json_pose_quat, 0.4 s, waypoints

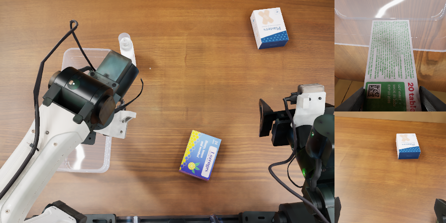R 252 -227 203, 87 6 -49, 7 -100 0, 96. L 220 224 223, 23 44 -87, -97 15 -19, 50. Camera 6 38 904, 31 -2 -95, -2 -100 1
{"right": {"position": [0.252, -0.227, 0.203], "rotation": [0.018, -0.863, -0.031, -0.504], "gripper": 0.096}, "left": {"position": [0.220, 0.224, 0.223], "rotation": [0.243, -0.647, 0.717, 0.088], "gripper": 0.050}}

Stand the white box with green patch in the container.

{"right": {"rotation": [0.018, -0.864, -0.031, -0.503]}, "left": {"position": [0.219, 0.239, 0.227], "rotation": [0.273, -0.615, 0.731, 0.114], "gripper": 0.048}}
